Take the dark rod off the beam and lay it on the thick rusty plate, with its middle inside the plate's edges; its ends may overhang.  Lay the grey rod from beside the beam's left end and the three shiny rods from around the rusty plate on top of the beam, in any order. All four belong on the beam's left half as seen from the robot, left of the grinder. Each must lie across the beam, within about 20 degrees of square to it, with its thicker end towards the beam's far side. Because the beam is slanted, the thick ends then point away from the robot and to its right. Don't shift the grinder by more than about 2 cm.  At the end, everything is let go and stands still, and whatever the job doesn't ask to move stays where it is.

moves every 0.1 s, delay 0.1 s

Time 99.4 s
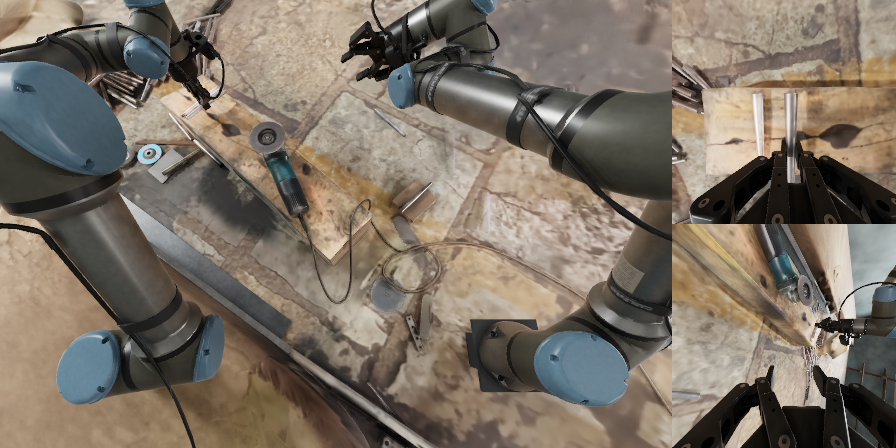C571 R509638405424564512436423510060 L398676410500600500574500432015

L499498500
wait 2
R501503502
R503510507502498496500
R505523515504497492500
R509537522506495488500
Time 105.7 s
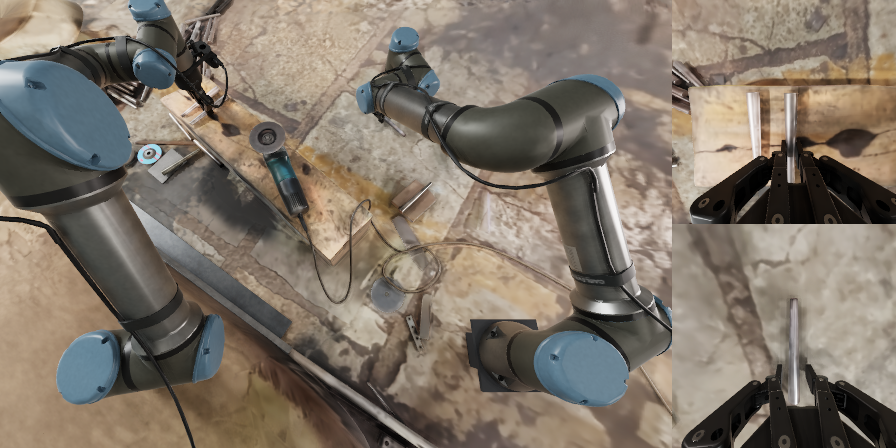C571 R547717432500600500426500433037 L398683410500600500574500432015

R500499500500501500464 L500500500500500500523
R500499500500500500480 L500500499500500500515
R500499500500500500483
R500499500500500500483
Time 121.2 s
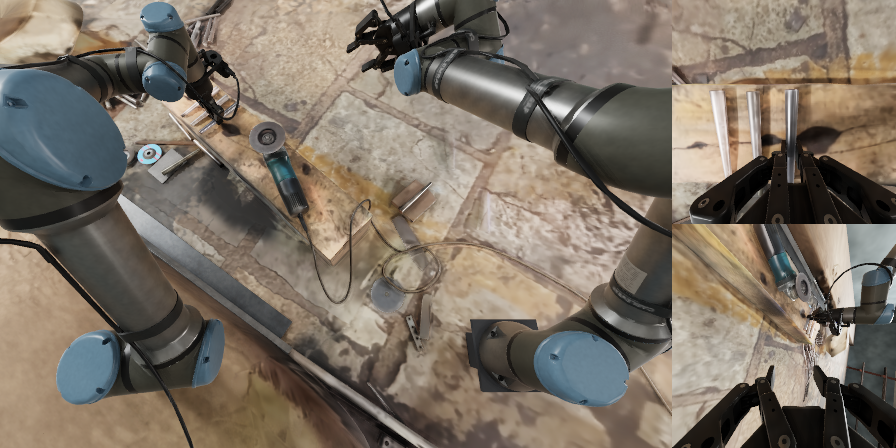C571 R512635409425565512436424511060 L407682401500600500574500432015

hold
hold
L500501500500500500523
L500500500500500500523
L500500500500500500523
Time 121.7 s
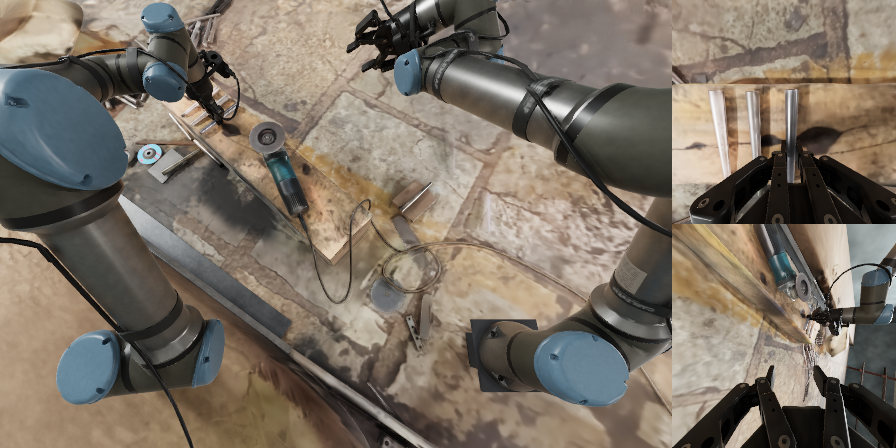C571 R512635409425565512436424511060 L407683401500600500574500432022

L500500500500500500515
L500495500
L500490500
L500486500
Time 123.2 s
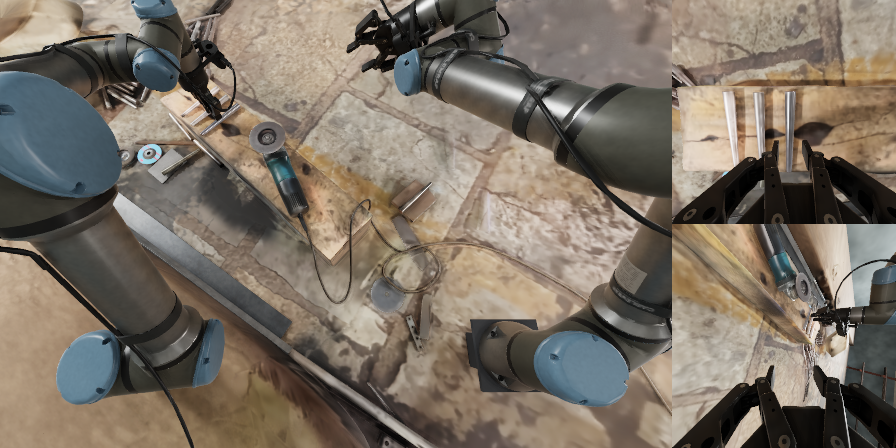C571 R512635409425565512436424510060 L407675401500600500575500434038

L476501523499482499500
L469501529498476499500
L462501532498472499500
L456501534497468499500
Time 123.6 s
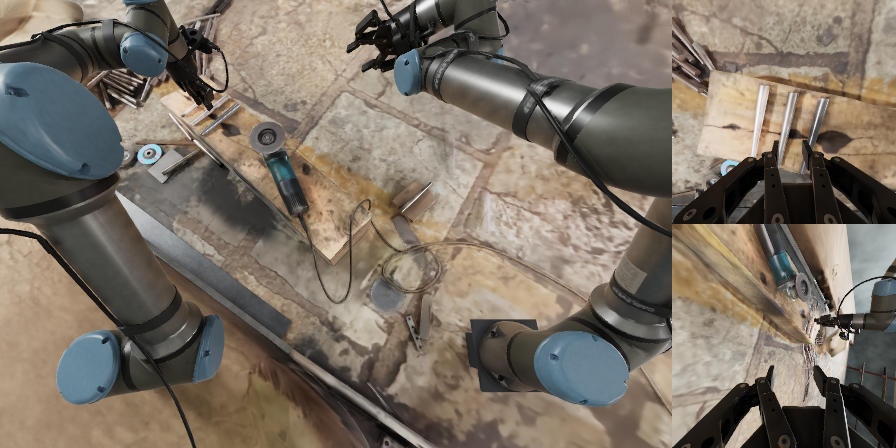C571 R512635409425565512436424510060 L395674411501600498591498458038

L452503534497466499500
L448504533497464500500
L446504530497463500500
L444504526497463500500
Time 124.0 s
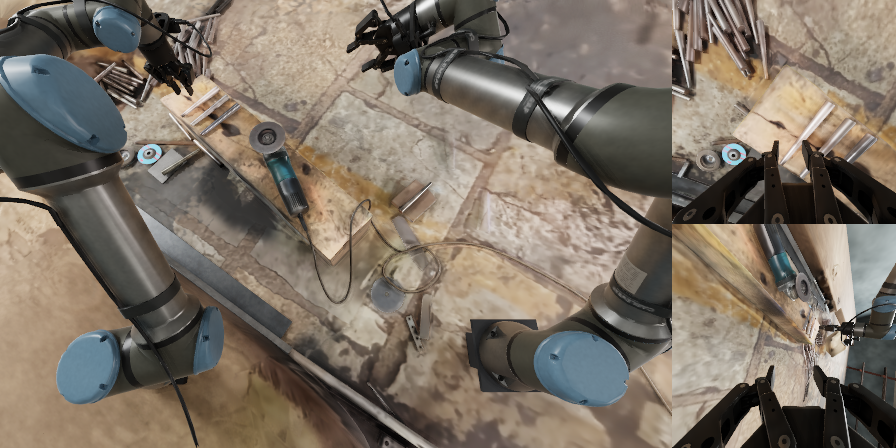C571 R512635409425565512436424510060 L379674422502600496600497496038

L445505523497464500500
L448506518497466500500
L452506514497469500500
L458506510497473500500
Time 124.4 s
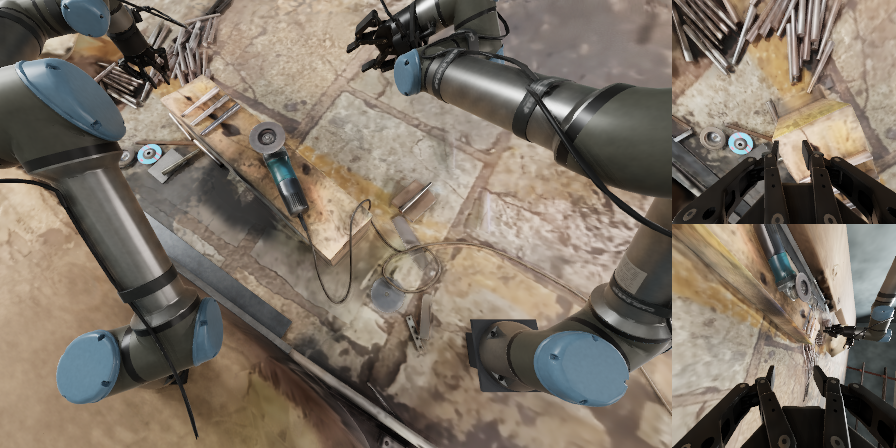C571 R512635409425565512436424510060 L359675430504600494592498540038

L465506507497477500500
L474506505497483500500
L484504502498490499500
L493503501499496499500
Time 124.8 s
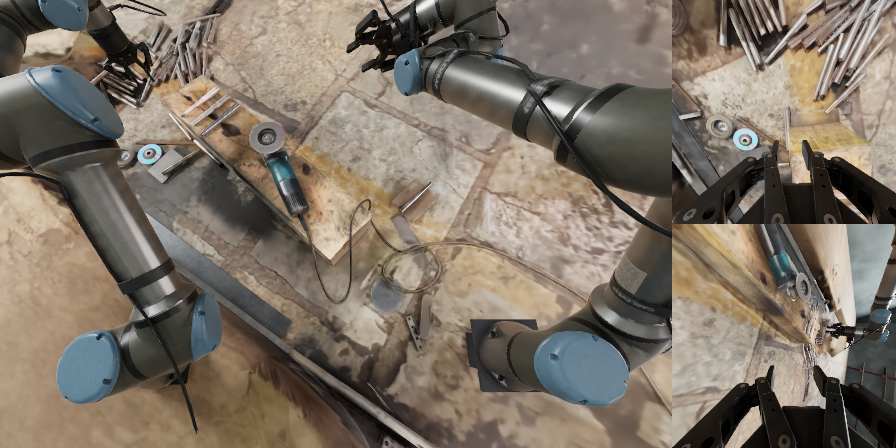C571 R512635409425565512436424510060 L346676433506600493577500563038

L499503499
L501503500
L501503499
hold
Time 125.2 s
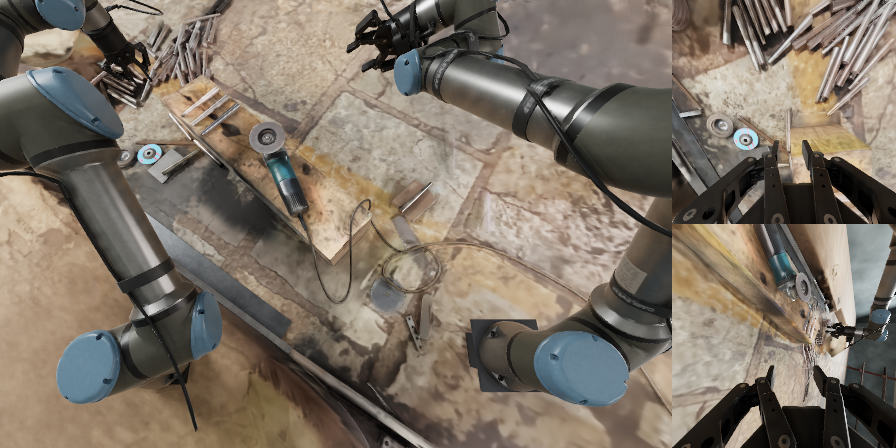C571 R512635409425565512436424510060 L345676433507599492576500565038

L501502500
hold
hold
hold
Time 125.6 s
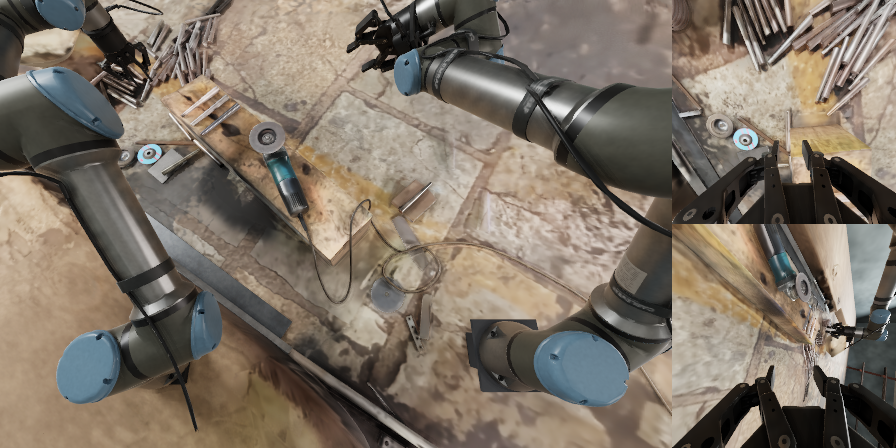C571 R512635409425565512436424510060 L345676433507599492576500565038

hold
L501522499497500498500
L505568496491499492500
L509608490485498487500
L509600488486498488500
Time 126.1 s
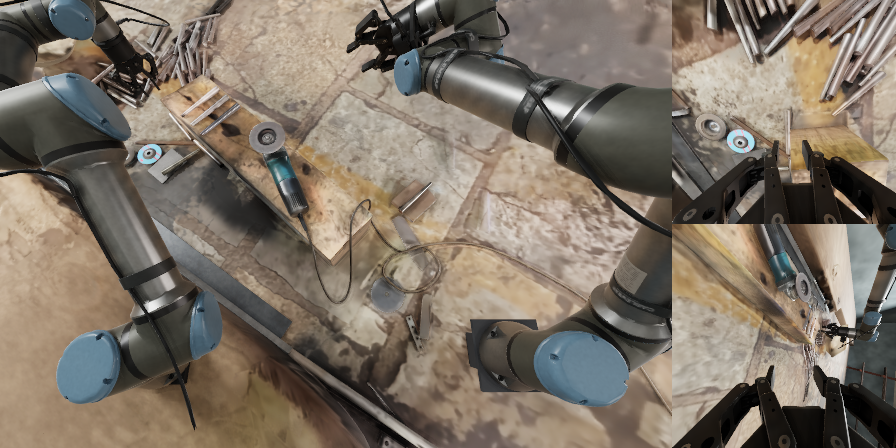C571 R512635409425565512436424510060 L347697431515597483575500566038

L505553492493499494500
L501514498
hold
L498497501
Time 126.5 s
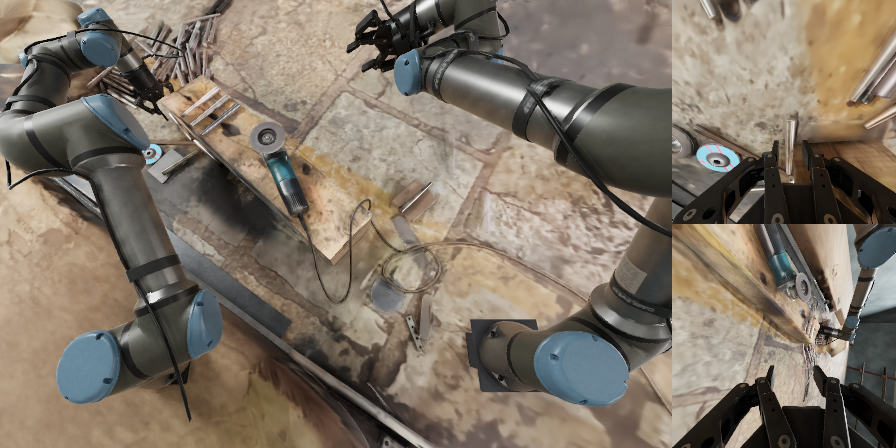C571 R512635409425565512436424510060 L349711429521595477575500567038

L498497501
L499497501
L500498501
hold
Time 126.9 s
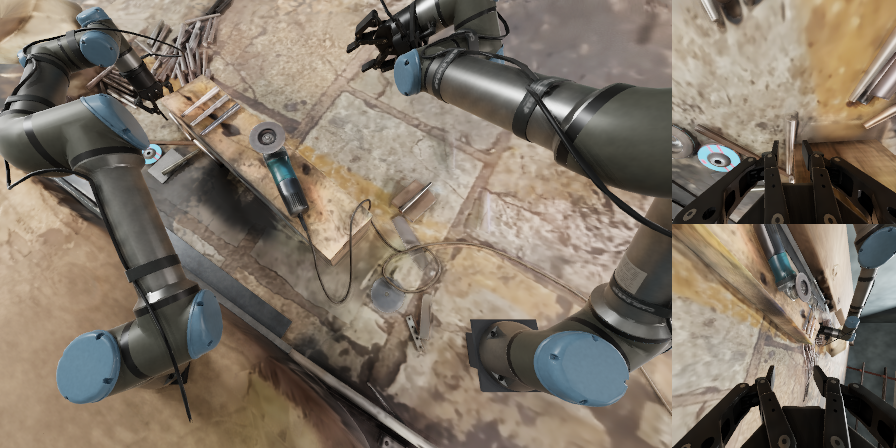C571 R512635409425565512436424510060 L349711429521595477575500567038

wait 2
L500502500
L500505500
L500508500
L500509499
L501510498
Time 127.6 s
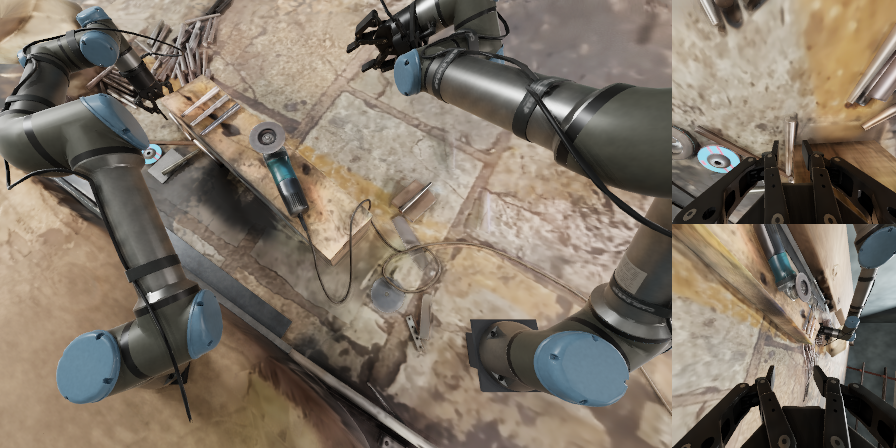C571 R512635409425565512436424510060 L348711430520595478575500567038

L501509498
L501510498
L501509498
L500509498
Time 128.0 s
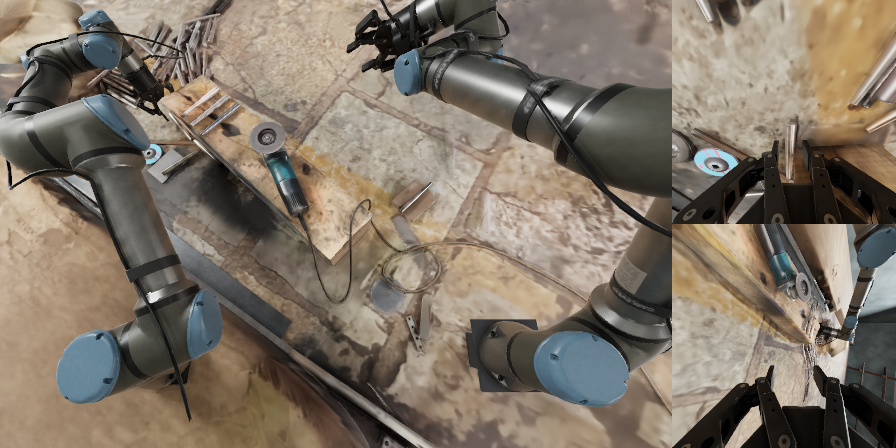C571 R512635409425565512436424510060 L348713430521595478575500567038

L500508499
L500508498
L500506499
L500506498
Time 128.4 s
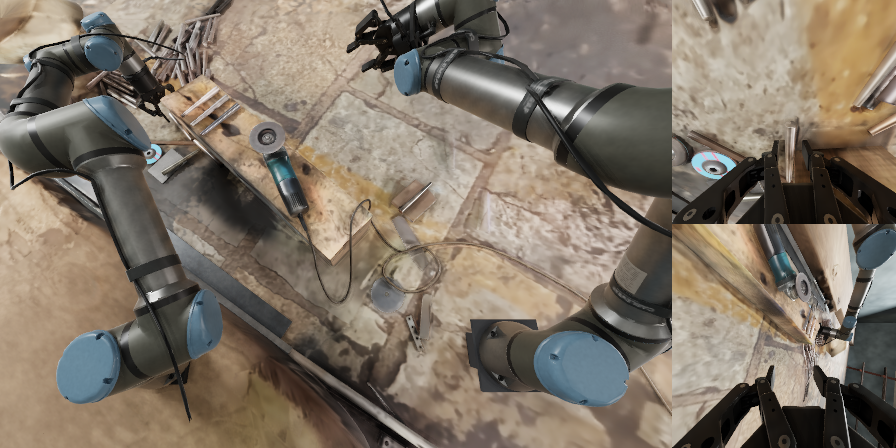C571 R512635409425565512436424510060 L348714430521595478575500567038

L500506499
L501507498
L500507498
L500507499
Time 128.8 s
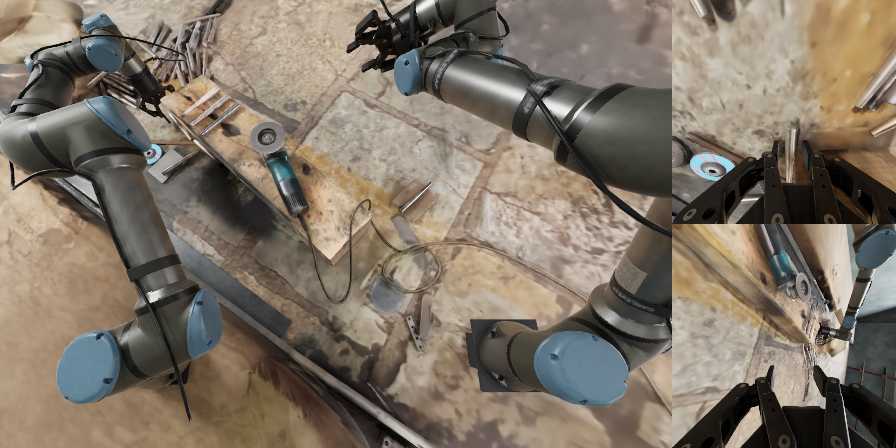C571 R512635409425565512436424510060 L348715430520595478575500567038

L500507498
L501507498
L501507498
L500506499
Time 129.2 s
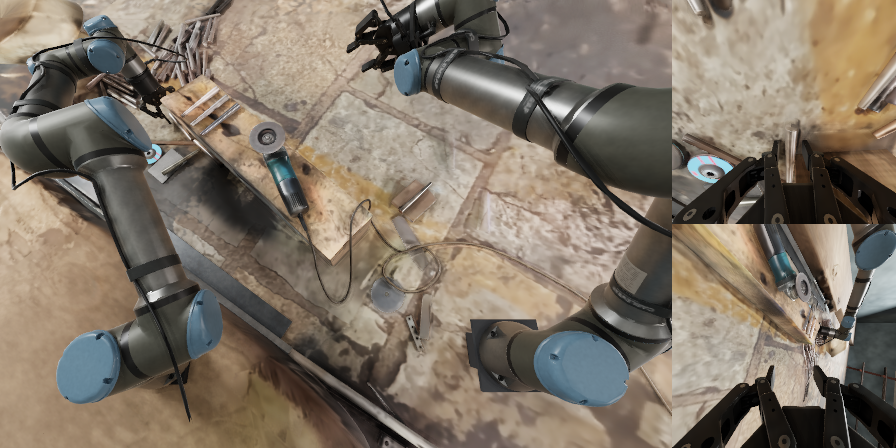C571 R512635409425565512436424510060 L348716430521595478575500567038

L500505499
L500504499
L500504499
L501504498
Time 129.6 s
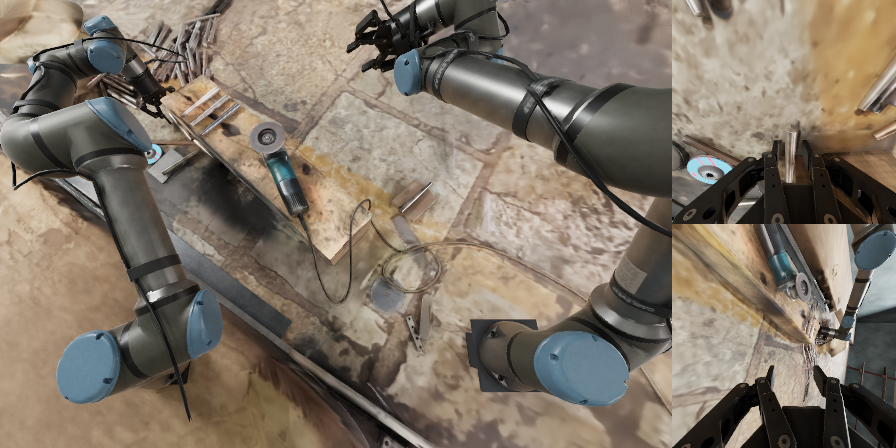C571 R512635409425565512436424510060 L348717430520595478575500567038

L501504498
L501503498
hold
L500501500499500500462
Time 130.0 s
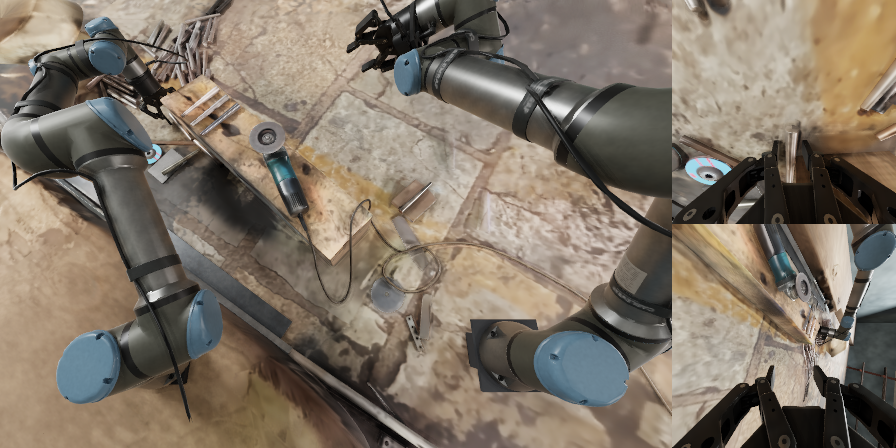C571 R512635409425565512436424510060 L349717429521595477575500567038

L500500500499500500462
L500500500500500500463
L501500500500500500477
L500499500500500500482
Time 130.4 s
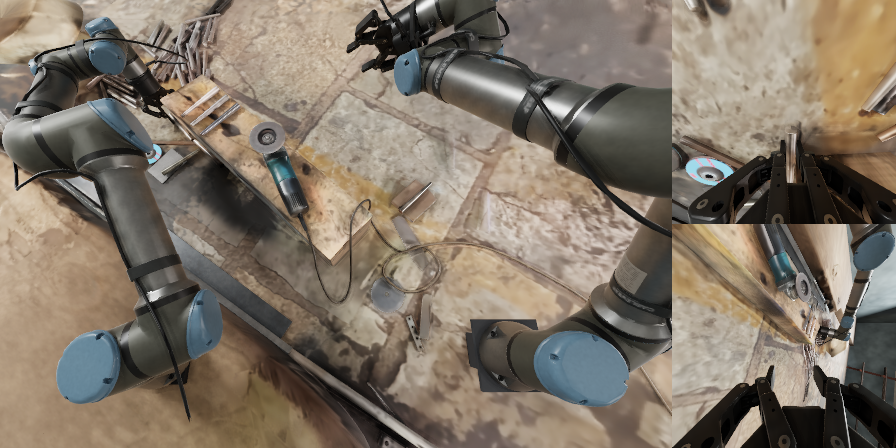C571 R512635409425565512436424510060 L348718429521595477575500567018

L500499500500500500482
L499497498500500500482
L497494497
L496490495
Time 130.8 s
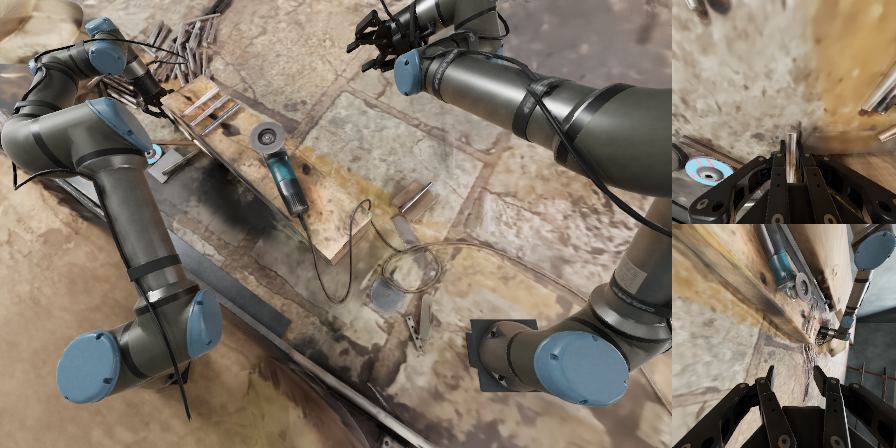C571 R512635409425565512436424510060 L348717429521595477575500567018

L494488496
L494487496
L494487497
L496490498
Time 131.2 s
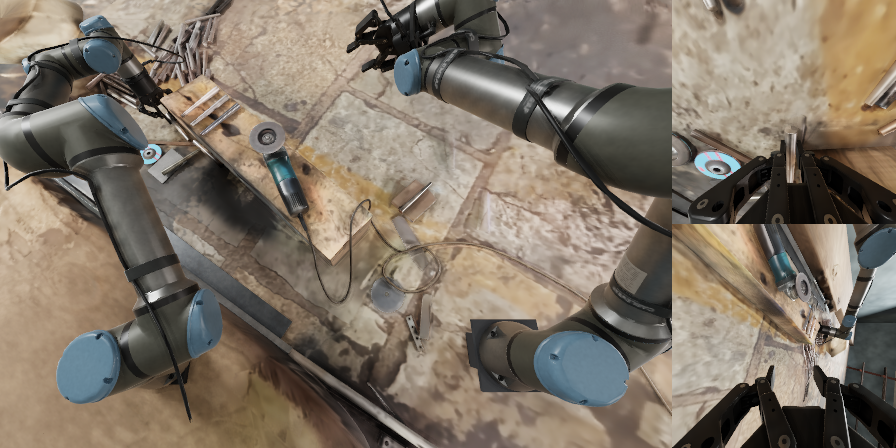C571 R512635409425565512436424510060 L347715427521595476575500567018

L497494500
L498497501
L498497501
L499497501
L499497501
L499497501
L499498501
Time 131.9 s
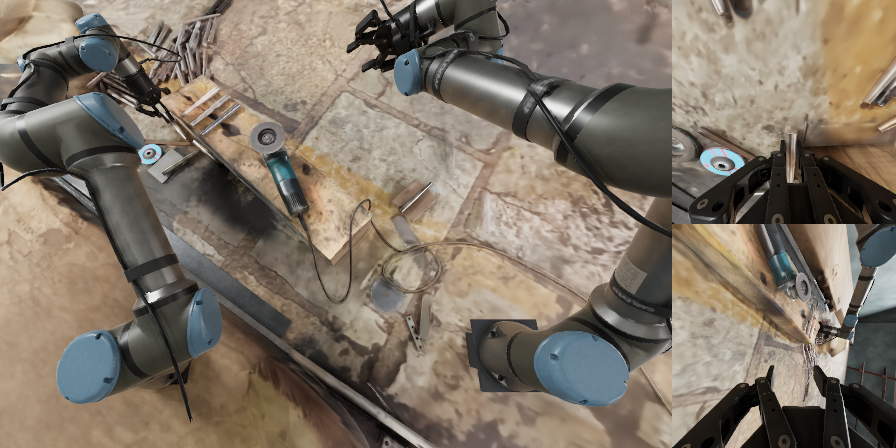C571 R512635409425565512436424510060 L346713427521595477575500567018

hold
hold
L499489501500503500490
L498461504500511500490
L498427505501520500490
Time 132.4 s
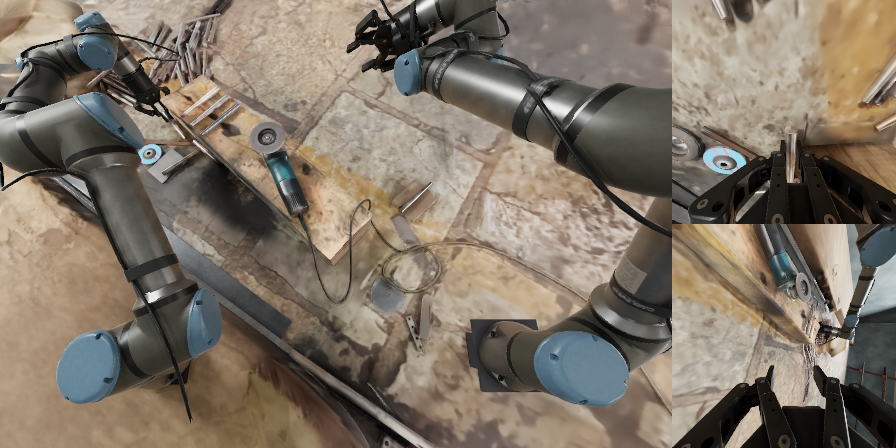C571 R512635409425565512436424510060 L345708427520595476577500563018

L500406503501526500490
L502408497500525500490
L503434495499518500490
L503470497500509500490
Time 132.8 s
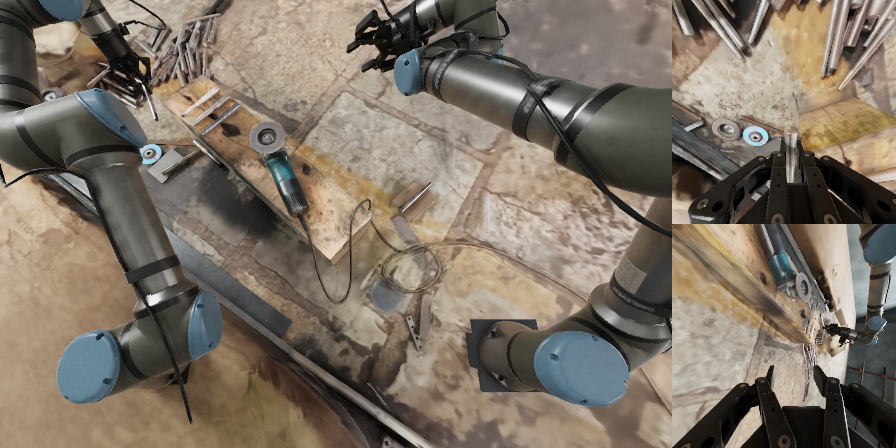C571 R512635409425565512436424510060 L345679427513595472592500540018

L502493499
L501502500
hold
hold
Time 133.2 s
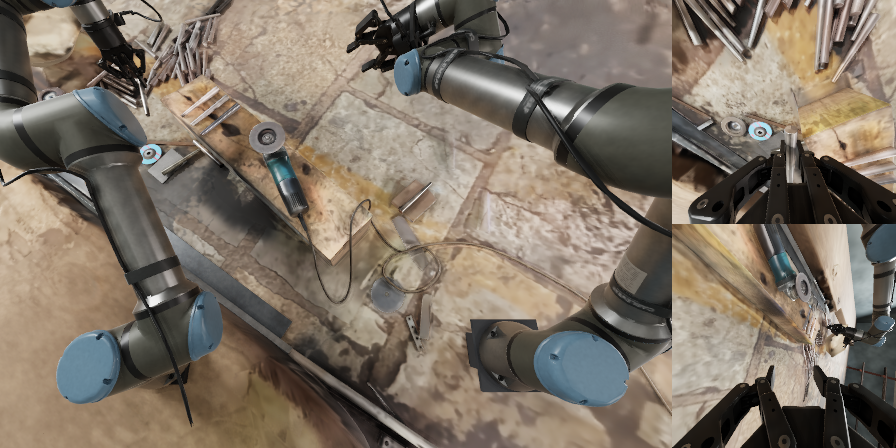C571 R512635409425565512436424510060 L346674427511595471594500535018

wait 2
L504501501500502500490
L512502504500509500490
L524502508501519500490
L535503511502529500490
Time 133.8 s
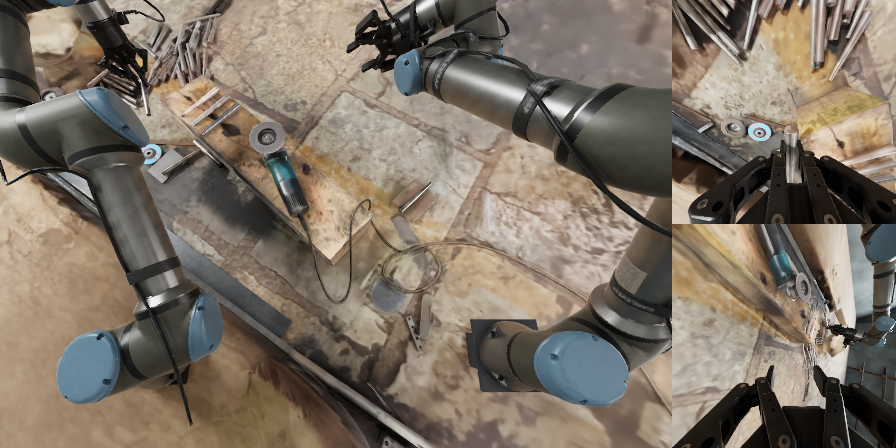C571 R512635409425565512436424510060 L350674428508595471597500525018

L544502512502535500490
L549499513502540501490
L553498513501542501490
L553497512500541501490
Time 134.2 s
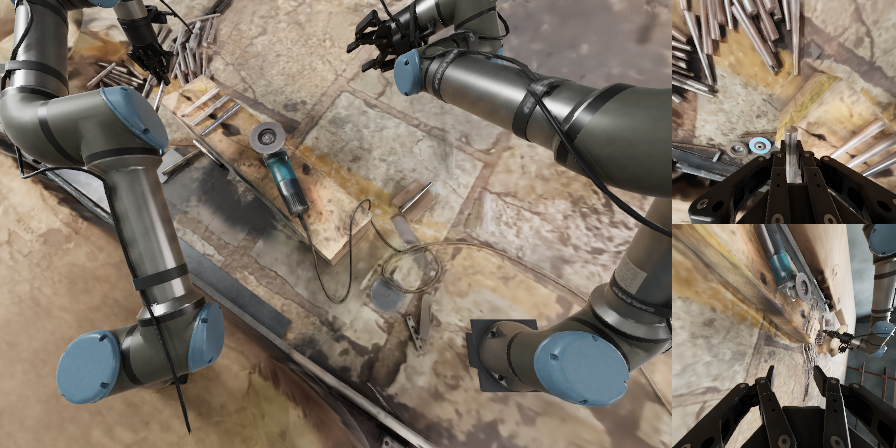C571 R512635409425565512436424510060 L365676432496596472599500483018

L550496511499538501490
L543496508498533501490
L534497505498526501490
L521497503499516501490
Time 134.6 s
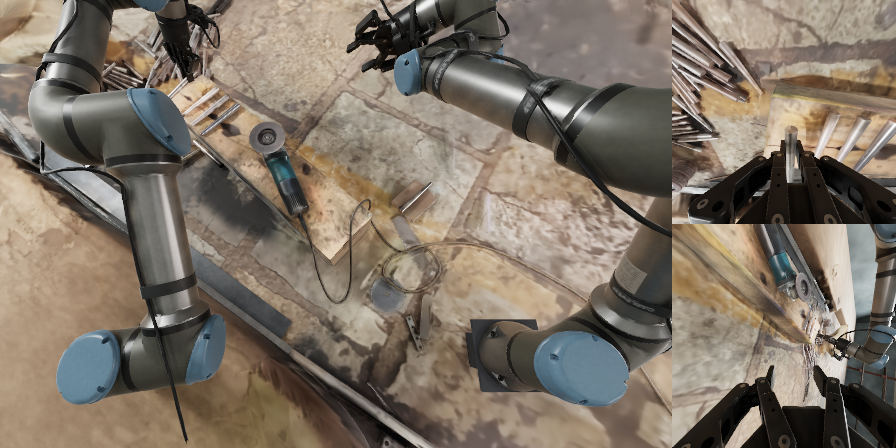C571 R512635409425565512436424510060 L384675436481595476578499437018

L510498502500507500490
L502497501
L500498500
hold
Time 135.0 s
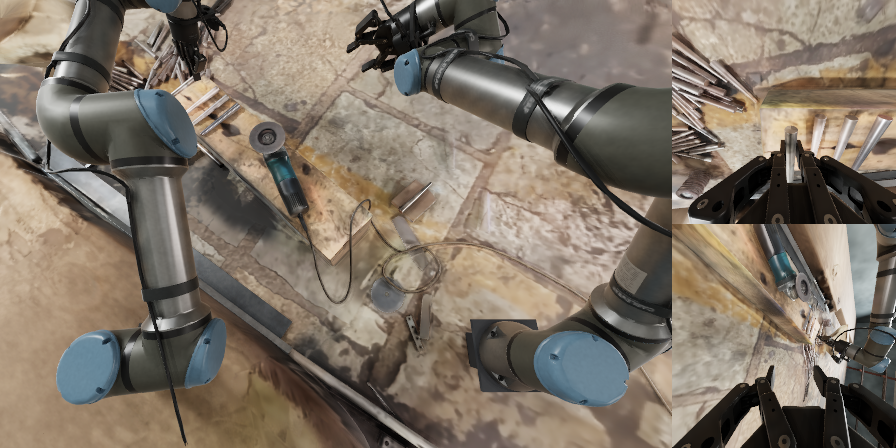C571 R512635409425565512436424510060 L386675437480595477574499433018

L499498500
L499497501
L499498501
hold
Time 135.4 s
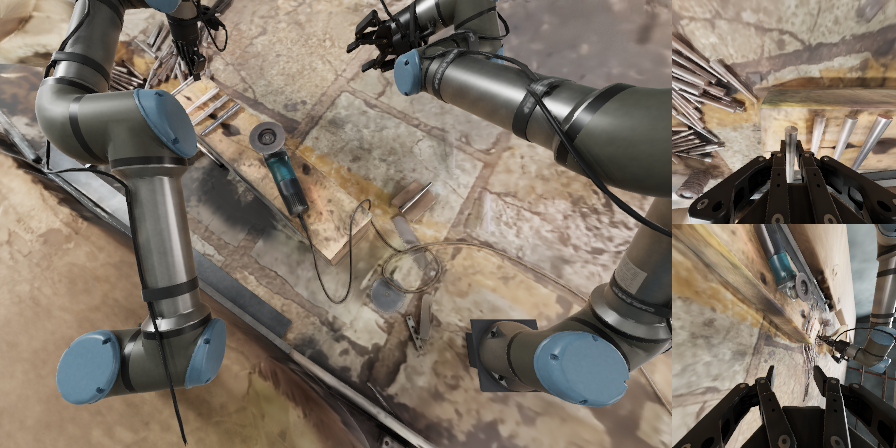C571 R512635409425565512436424510060 L386674437480595477574500433018

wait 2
L500504500
L500506500
L500508500
L500507499
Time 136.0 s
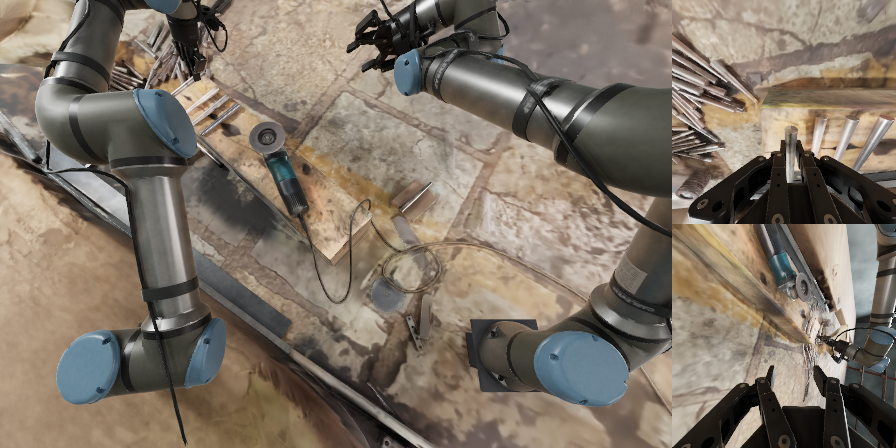C571 R512635409425565512436424510060 L386675437480595477574500433018

L500508499
L500507499
L500504501
L500504500
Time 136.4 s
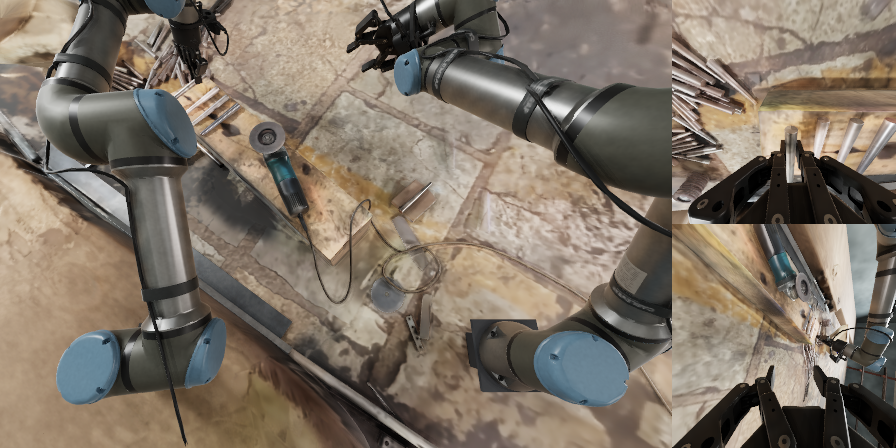C571 R512635409425565512436424510060 L386678437480595477574499433018

L500504500
L500505500
L500504500
L500504500
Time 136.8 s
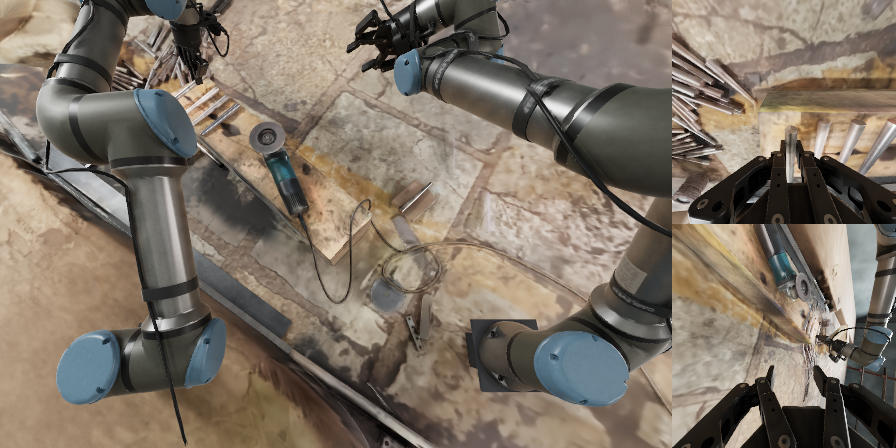C571 R512635409425565512436424510060 L386679437480595477574500433018

L500505500
L500504500
L500505500
L500506500
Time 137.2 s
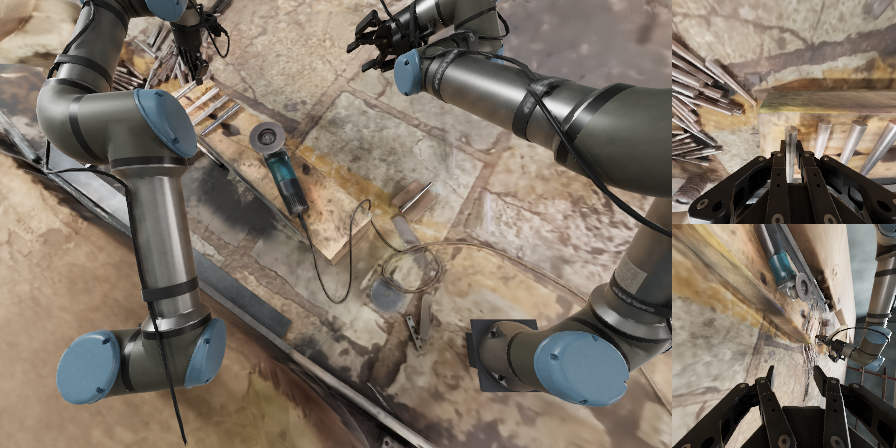C571 R512635409425565512436424510060 L386680437480595477574500433018

L500505500
L500506499
L500506499
L500506500
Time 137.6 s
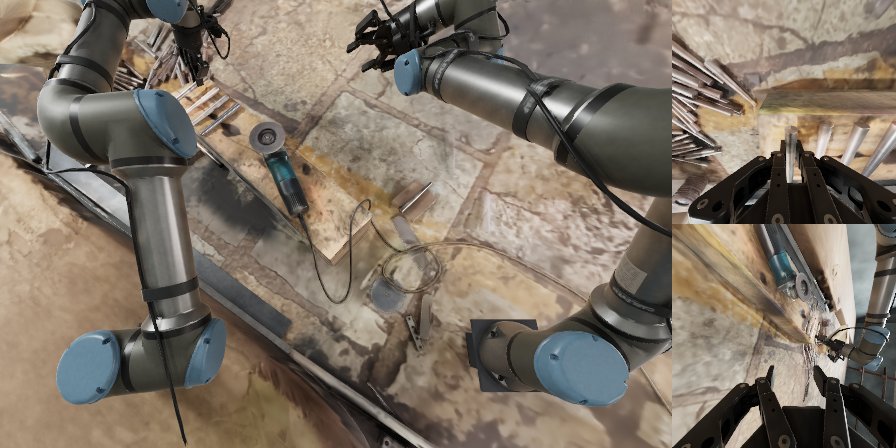C571 R512635409425565512436424510060 L386681437480595477574500433018

L500504500
L500504500
L500503500
hold
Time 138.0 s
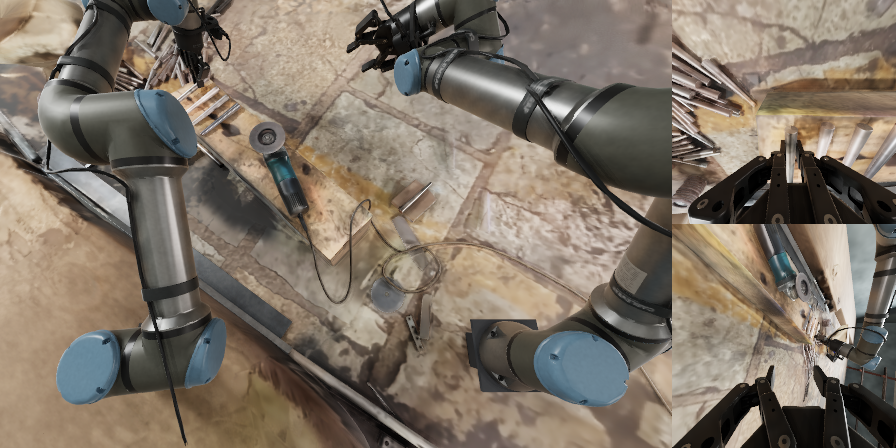C571 R512635409425565512436424510060 L386682437480595477574500433018

hold
L500503499
hold
hold
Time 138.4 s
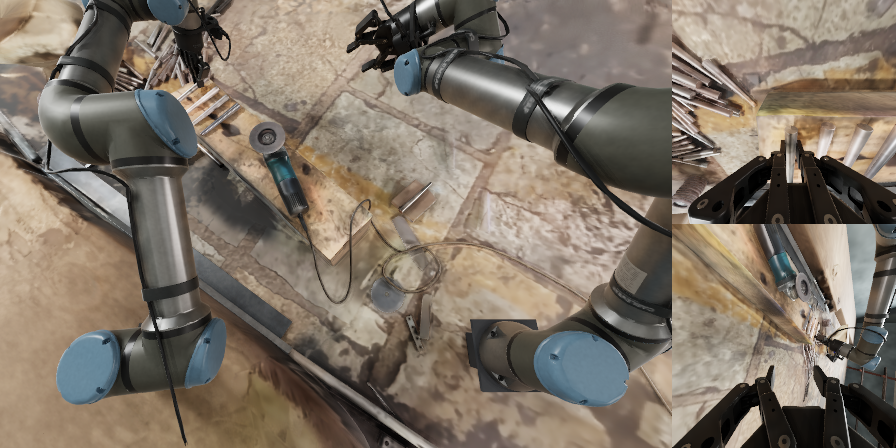C571 R512635409425565512436424510060 L386682437480595477574499433018

hold
L500499500500500500521
L500499500500500500521
L500499500500500500521
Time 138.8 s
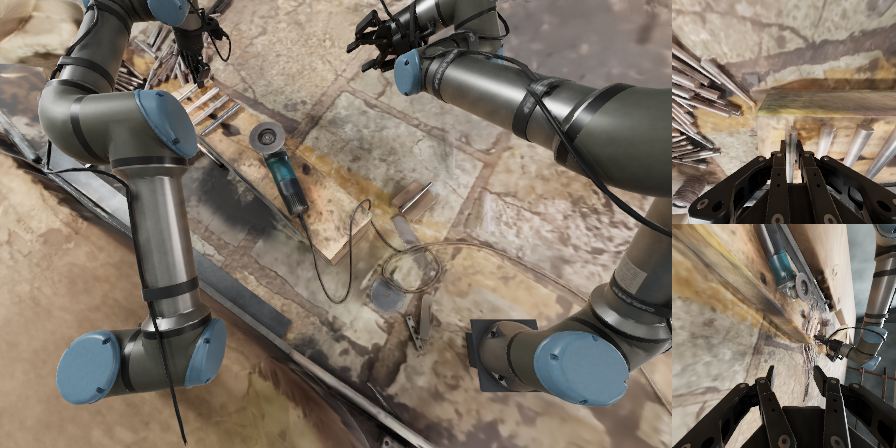C571 R512635409425565512436424510060 L386682437480595477574499433021

L500499500500500500513
L500495500
L500490500
L500486500
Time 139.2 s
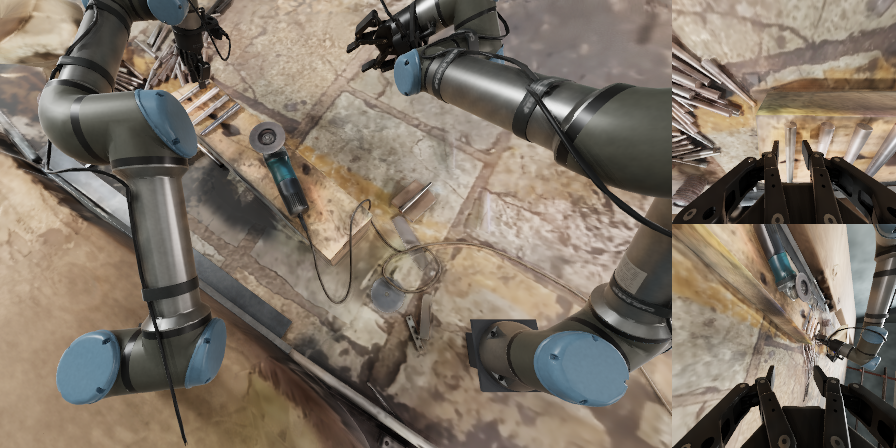C571 R512635409425565512436424510060 L386681437480595477574499433038

L500484501
L500484501
L500484501
L500491500
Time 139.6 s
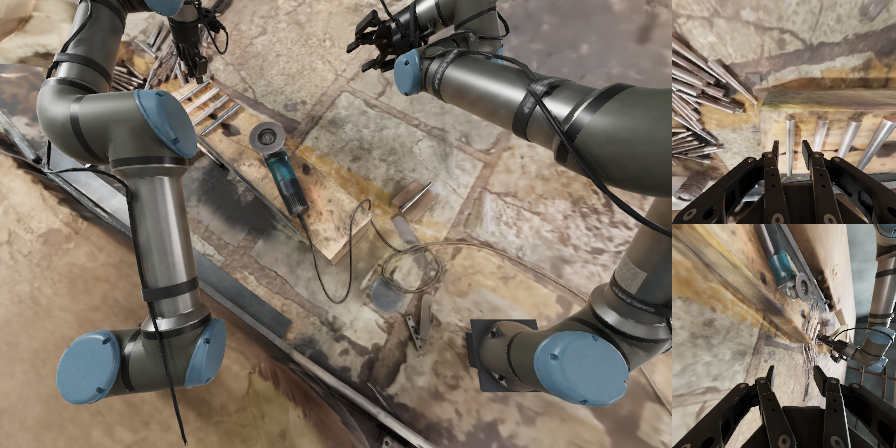C571 R512635409425565512436424510060 L386676437480595476574499433038

L500494500
hold
hold
hold
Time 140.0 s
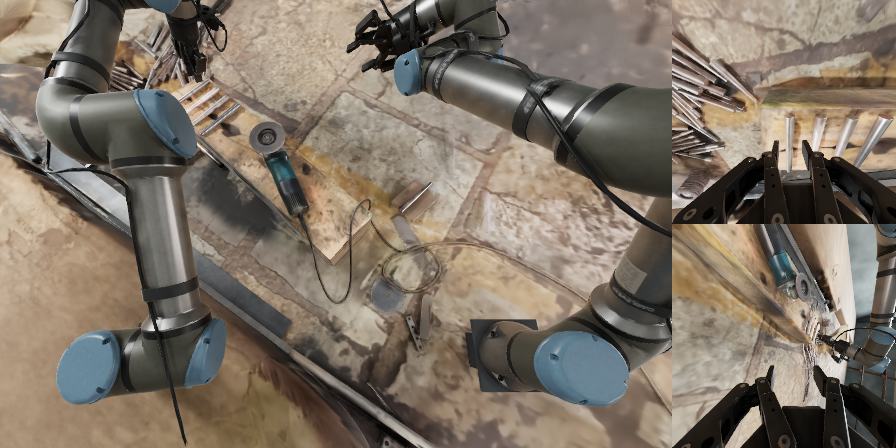C571 R512635409425565512436424510060 L386675437480595477574499433038

L500496499
L498490497502500499500
L497482492504500496500
L496473486506500494500
L496467480507499492500
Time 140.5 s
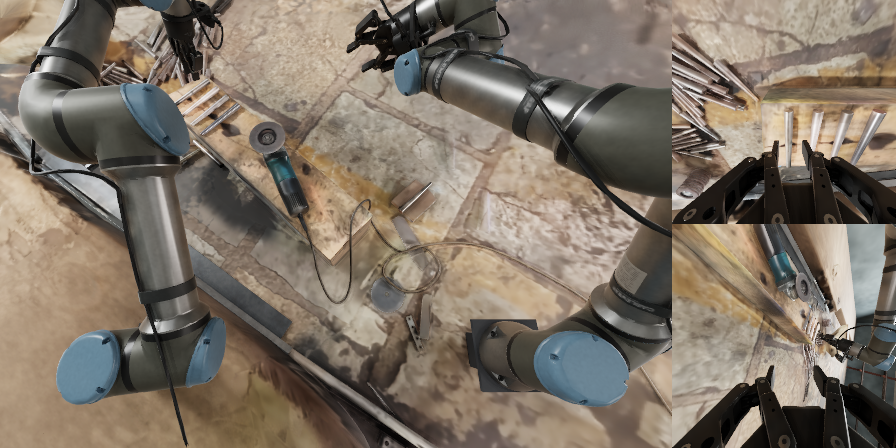C571 R512635409425565512436424510060 L385669434483597481574499433038

L496465474508499492500
L497466468509500492500
L499468464509500492500
L501472463509500493500
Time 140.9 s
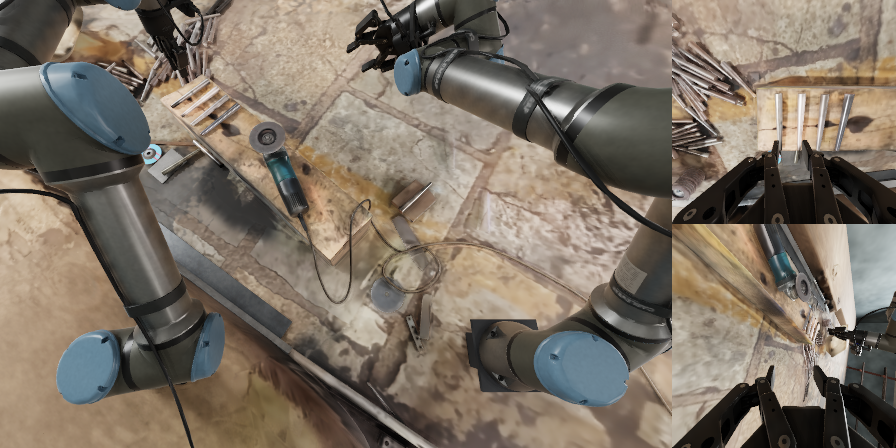C571 R512635409425565512436424510060 L384659425492599490574499433038

L502477466508500494500
L503484471506501496500
L502490482504501497500
L502496492
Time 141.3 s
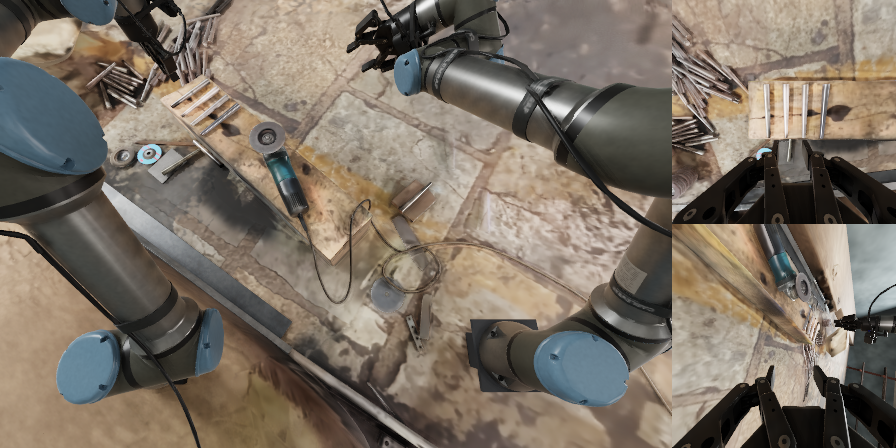C571 R512635409425565512436424510060 L385651413499600499574500433038

L501499498
hold
hold
hold
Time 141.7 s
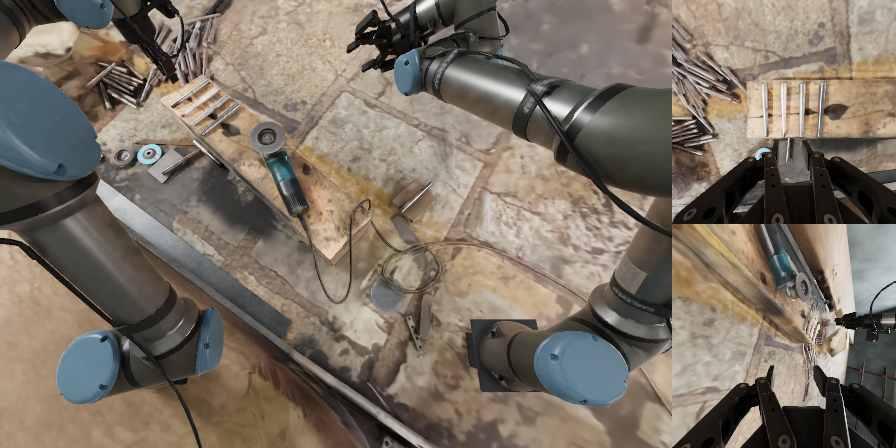C571 R512635409425565512436424510060 L385650412500600500574500432038

hold
hold
hold
hold
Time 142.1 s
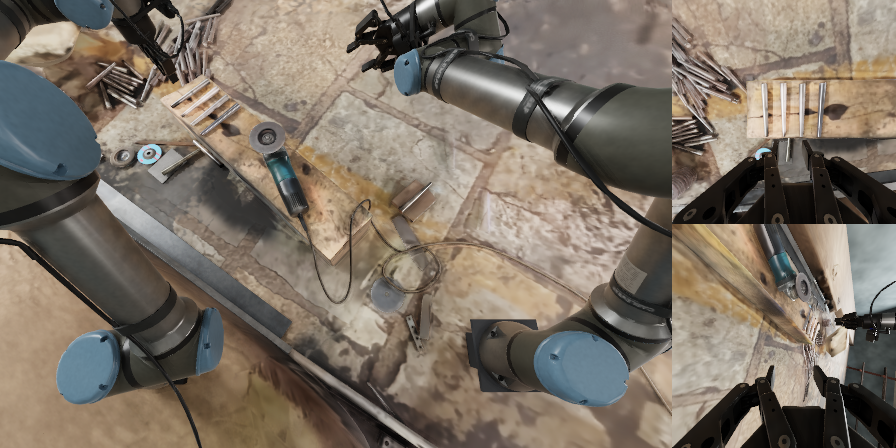C571 R512635409425565512436424510060 L385650412500600500574500432038

hold
hold
hold
hold
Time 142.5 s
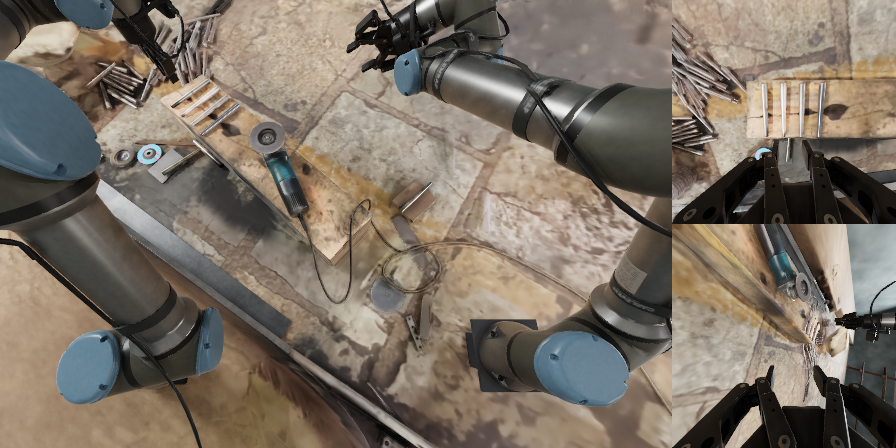C571 R512635409425565512436424510060 L385650412500600500574500432038

hold
hold
hold
hold
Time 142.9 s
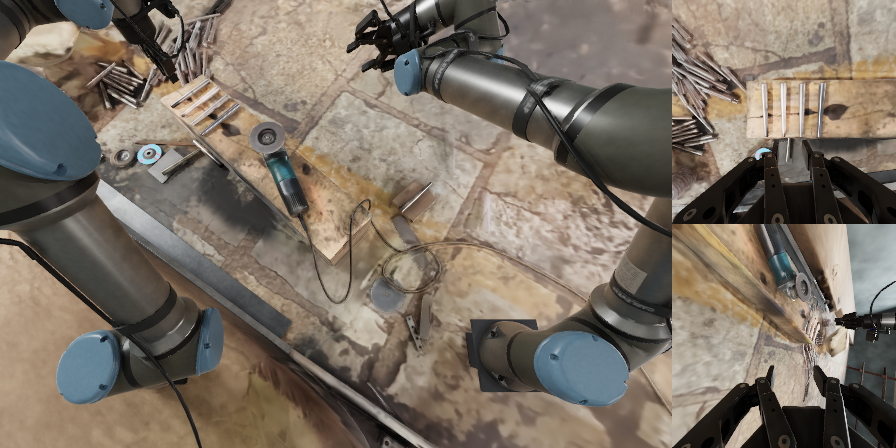C571 R512635409425565512436424510060 L385650412500600500574500432038

done
